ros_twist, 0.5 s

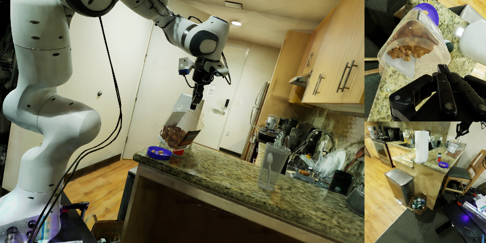R 523 11 261, 26 26 -93, 58 73 37, 3. Camera -205 -668 351, 70 69 -16, 71 -66 26

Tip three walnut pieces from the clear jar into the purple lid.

twist: {linear: {x: 0.115, y: -0.031, z: -0.044}, angular: {x: -0.36, y: -0.08, z: 0.29}}
gripper: {position: 0.000}
